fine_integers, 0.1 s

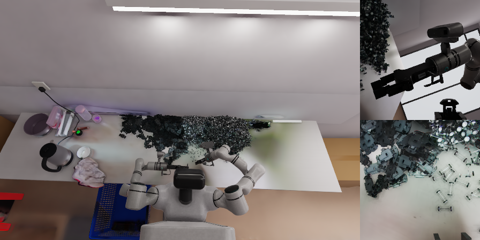R 279 -101 78, 1 39 -92, 33 -87 -37, 39. L 210 -5 189, -2 -100 0, -33 1 94, 28. Camera -90 11 1431, 48 3 -88, 4 -100 -1
27900,-10066,7750,-27037,-4517,-1037,3870,21011,-528,18945,15467,-2823,2522,2830

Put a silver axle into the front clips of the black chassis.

28685,-10276,6727,-28153,-5086,-883,4004,21115,-381,18923,15488,-2838,2544,0
